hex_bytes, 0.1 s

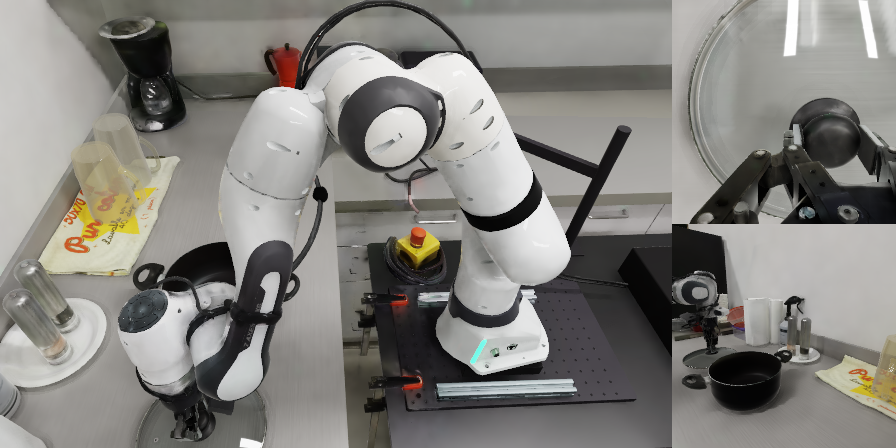R -257 858 361, 2 100 -3, 2 -3 -100, 46. Camera 929, 0 70 72, 100 0 0

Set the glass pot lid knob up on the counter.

80380082580C808802EFA
